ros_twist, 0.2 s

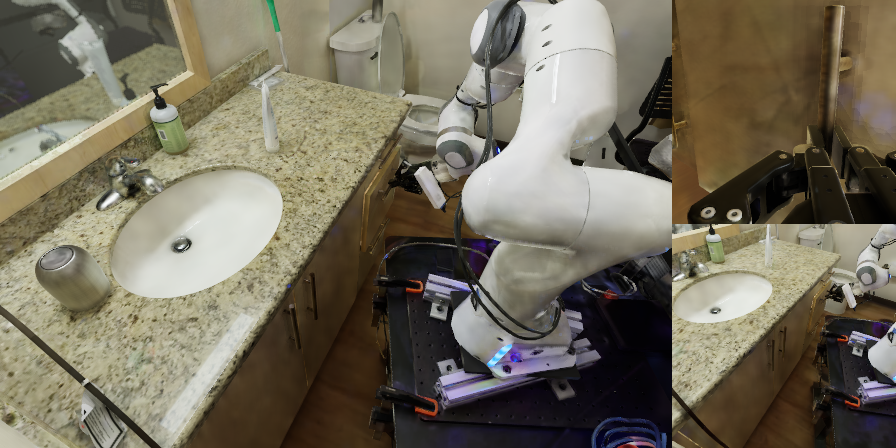R 604 136 -203, 30 73 -61, 23 57 79, 13. Camera -356 276 608, 68 4 -73, 6 -100 0

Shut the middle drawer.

twist: {linear: {x: 0.009, y: 0.022, z: -0.003}, angular: {x: 0.00, y: 0.00, z: 0.00}}
gripper: {position: 0.000}
